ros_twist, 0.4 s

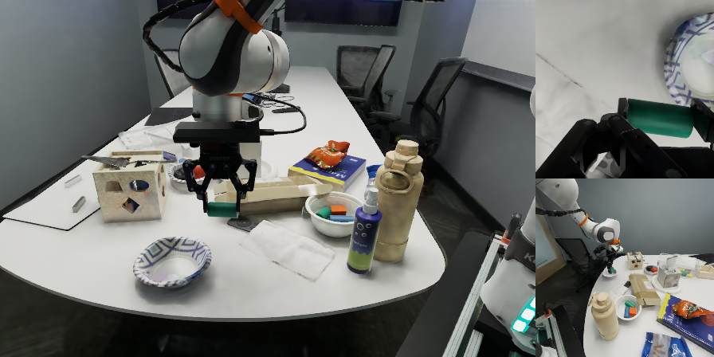R 495 233 136, -14 11 -98, 72 70 -2, 60. Camera 71 567 467, 60 -66 -44, -73 -68 3

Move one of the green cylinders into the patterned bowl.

twist: {linear: {x: 0.053, y: 0.122, z: -0.043}, angular: {x: -0.13, y: -0.15, z: 0.00}}
gripper: {position: 0.020}
